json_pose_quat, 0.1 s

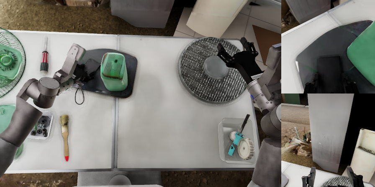R 470 -337 332, 94 26 -23, 27 -96 3, 70. L 504 139 33, 59 -38 -71, -55 -84 -1, 51. Camera 147 -15 878, 29 -8 -95, -1 -100 8
{"right": {"position": [0.470, -0.337, 0.332], "rotation": [0.072, -0.775, -0.118, -0.616], "gripper": 0.070}, "left": {"position": [0.504, 0.139, 0.033], "rotation": [0.105, 0.886, -0.265, 0.365], "gripper": 0.051}}

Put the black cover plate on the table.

{"right": {"position": [0.470, -0.310, 0.310], "rotation": [0.101, -0.780, -0.176, -0.592]}, "left": {"position": [0.498, 0.152, 0.067], "rotation": [0.105, 0.885, -0.264, 0.369], "gripper": 0.039}}
